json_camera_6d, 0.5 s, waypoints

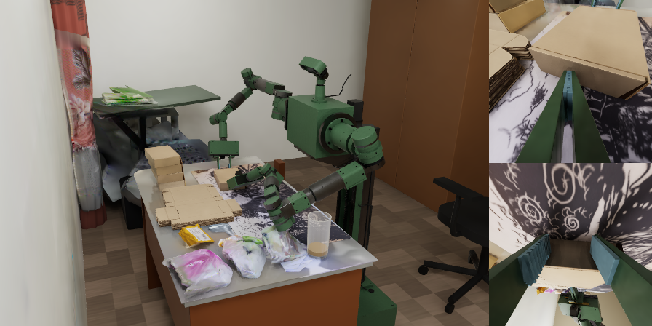R -104 37 2364, 3 99 -14, 97 0 24, 51. L -51 112 2164, -49 31 81, 81 -19 56, 0. Camera 876, 0 -94 -34
{"right": {"position": [-0.104, 0.037, 2.364], "rotation": [-0.240, 0.149, 0.959, 0.970, 0.001, 0.243], "gripper": 0.051}, "left": {"position": [-0.051, 0.112, 2.164], "rotation": [-0.328, -0.931, 0.162, 0.809, -0.188, 0.558], "gripper": 0.000}}

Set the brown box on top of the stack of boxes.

{"right": {"position": [-0.102, 0.028, 2.357], "rotation": [-0.238, 0.162, 0.958, 0.970, -0.010, 0.243], "gripper": 0.050}, "left": {"position": [-0.052, 0.101, 2.164], "rotation": [-0.325, -0.933, 0.157, 0.816, -0.193, 0.544], "gripper": 0.000}}
